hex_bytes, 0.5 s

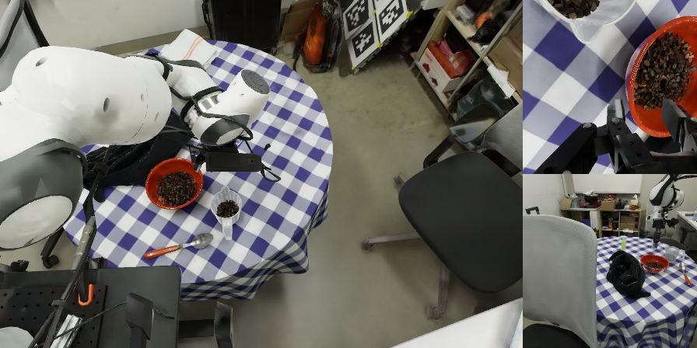R -157 817 440, -43 90 -9, -88 -44 -21, 40. Camera 921, 0 89 46, 100 0 0

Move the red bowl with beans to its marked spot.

80480680581780180189F
